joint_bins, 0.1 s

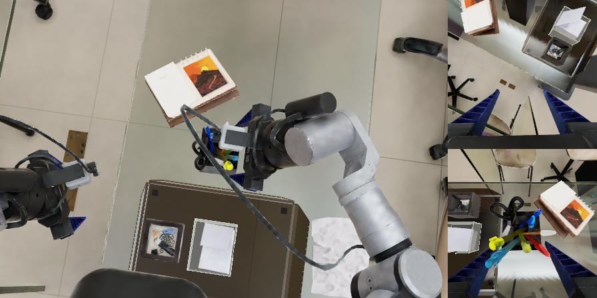R joints -49 -46 41 -82 -85 70 -151, 407 -102 95, -1 56 -83, 100 2 0, 103. L joints -18 79 -29 -137 67 63 94, 271 193 145, 19 -35 -92, -88 -47 0, 99. Camera 163 -99 1359, 19 2 -98, 14 -99 1

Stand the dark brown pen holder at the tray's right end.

128 128 128 129 128 128 128 245 128 128 128 128 128 128 128 243
